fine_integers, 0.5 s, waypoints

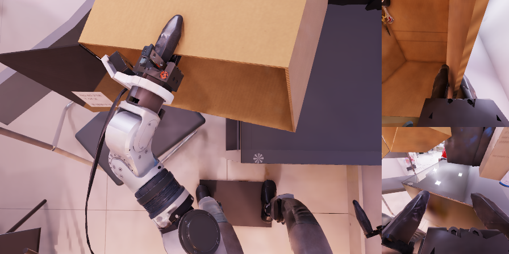R 196 -225 101, 90 36 -25, 38 -93 -1, 79. L 480 243 446, 92 -39 -4, 18 33 93, 4. Camera 299 208 846, 9 4 -100, 3 -100 -3
19629,-22537,10053,-22678,-4368,-17587,7920,47979,24278,44604,11683,11536,6073,433

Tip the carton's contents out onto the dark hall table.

19596,-22576,10072,-22684,-4334,-17595,7920,45414,26072,49880,14112,10665,7571,0
